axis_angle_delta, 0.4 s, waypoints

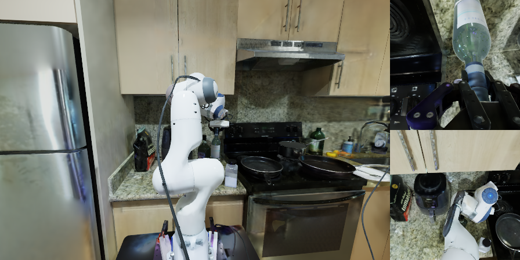R 686 -267 285, 50 -10 -86, 19 98 0, 29. Camera -510 38 540, 98 -11 -18, -11 -99 0

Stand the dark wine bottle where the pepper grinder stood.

position: -5.1 15.1 1.9; rotation: 0.03 0.00 1.00 11.4; gripper: 0.0
